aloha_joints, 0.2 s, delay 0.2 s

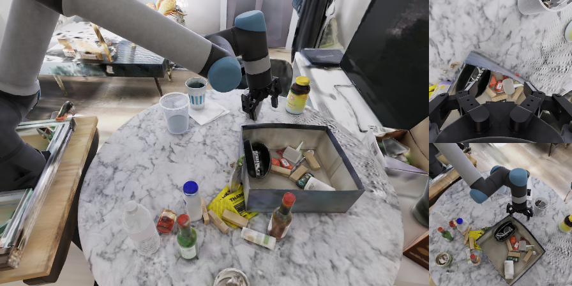R joints -183 -50 80 -136 -95 243, 777 74 172, 25 -11 -96, 89 41 19, 85. Camera 516 -519 623, 11 72 -69, 99 -15 0
[-3.189, -0.869, 1.399, -2.365, -1.664, 4.241, 1.00]

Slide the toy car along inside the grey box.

[-3.317, -0.558, 0.956, -2.122, -1.681, 4.028, 1.00]
